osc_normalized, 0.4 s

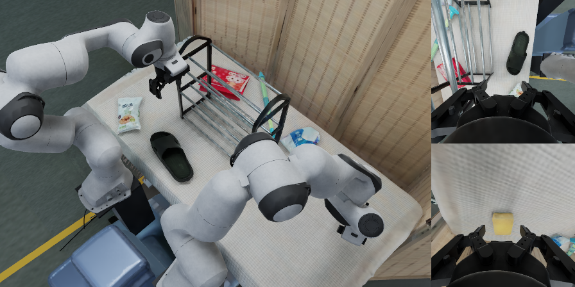R 550 -507 77, 48 16 -86, -31 95 1, 85. L 330 252 303, -2 1 -100, -100 2 2, 85. Camera -145 -490 1299, 37 38 -85, 72 -70 0

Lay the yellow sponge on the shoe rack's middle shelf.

[-0.001, 0.002, -0.002, 0.000, 0.000, 0.000, -1.00, 0.000, 0.000, 0.000, 0.000, 0.000, 0.000, -1.00]
